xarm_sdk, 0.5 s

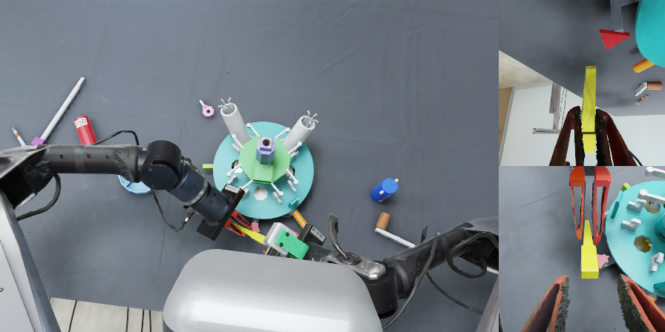R 244 -18 170, 30 64 -71, 90 -43 -1, 33. L 271 43 131, -31 -63 -71, 90 -44 0, 9. Camera 159 23 1027, 26 3 -96, 10 -99 0
right.set_servo_cartesian([243.8, -18.1, 170.2, -178.9, -44.9, 63.5])
right.set_gripper_position(339)
left.set_servo_cartesian([271.0, 43.3, 130.9, -179.9, 44.5, 64.1])
left.set_gripper_position(93)

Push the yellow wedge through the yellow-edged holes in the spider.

right.set_servo_cartesian([246.9, -9.6, 161.0, -178.1, -44.7, 62.9])
right.set_gripper_position(338)
left.set_servo_cartesian([271.1, 43.2, 130.9, -179.8, 44.5, 64.1])
left.set_gripper_position(0)
